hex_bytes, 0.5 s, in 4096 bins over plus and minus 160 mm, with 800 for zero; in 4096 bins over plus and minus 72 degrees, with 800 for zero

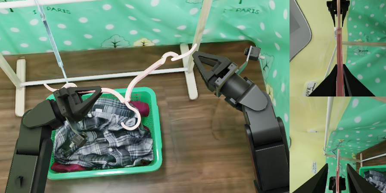R 126 745 414, -71 3 71, 20 97 15, 34. L -116 807 358, 88 -24 40, 20 97 15, 9. Camera 1156, 0 92 39, 100 0 0

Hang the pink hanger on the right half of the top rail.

8317F78027FE7977FCC868007FA803800800800FFF
